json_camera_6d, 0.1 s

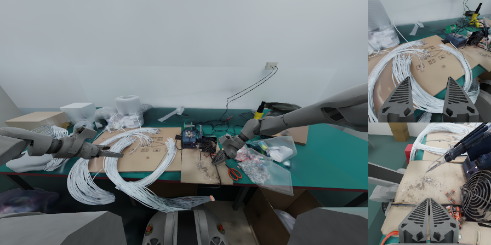R 199 270 690, -58 73 35, -7 -47 88, 1. L -409 172 607, 34 34 88, 88 23 -42, 119. Base. Camera 586, 1 -88 -47
{"right": {"position": [0.199, 0.270, 0.690], "rotation": [-0.809, -0.488, -0.327, -0.069, -0.475, 0.878], "gripper": 0.001}, "left": {"position": [-0.409, 0.172, 0.607], "rotation": [0.347, -0.913, 0.216, 0.875, 0.233, -0.424], "gripper": 0.119}, "base": [0.000, 0.000, 0.000]}

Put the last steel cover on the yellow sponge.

{"right": {"position": [0.199, 0.269, 0.689], "rotation": [-0.809, -0.491, -0.324, -0.067, -0.470, 0.880], "gripper": 0.000}, "left": {"position": [-0.409, 0.172, 0.607], "rotation": [0.347, -0.912, 0.216, 0.875, 0.233, -0.424], "gripper": 0.119}, "base": [0.000, 0.000, -0.001]}
